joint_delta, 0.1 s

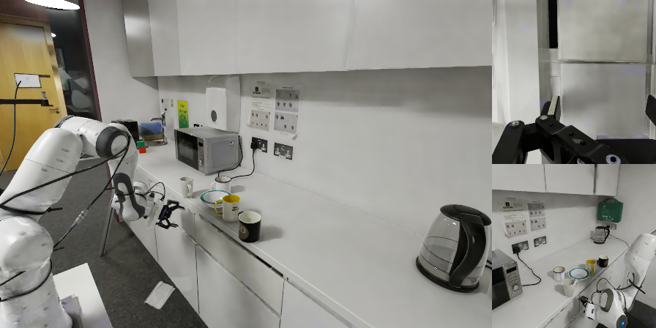R joints 17 35 20 -121 -115 123 50, 592 267 -84, 83 -27 -49, -50 0 -86, 88. Camera 82 -775 580, 64 70 -31, 74 -67 2

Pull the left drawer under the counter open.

R498511496514496505495500
